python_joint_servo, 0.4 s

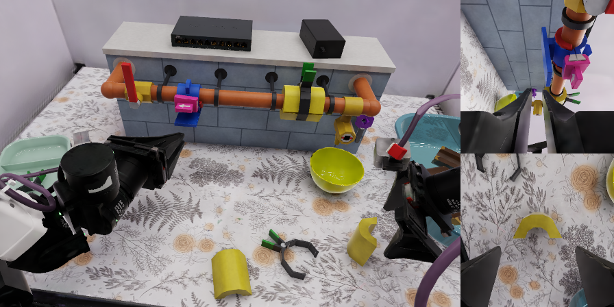R joints -5 70 44 -57 -39 -79, 200 -241 92, 14 62 -78, 97 -23 -1, 92. L joints -43 74 5 64 -34 -93, 284 131 154, 99 -15 -7, 7 0 100, 15. Camera -113 2 519, 72 5 -69, 11 -99 4
right.servo_j([-0.084, 1.225, 0.760, -0.997, -0.683, -1.377])
right.gripper.move(0.092)
left.servo_j([-0.753, 1.295, 0.093, 1.124, -0.599, -1.623])
left.gripper.move(0.015)

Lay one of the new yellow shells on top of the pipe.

right.servo_j([-0.079, 1.231, 0.759, -1.003, -0.684, -1.377])
right.gripper.move(0.093)
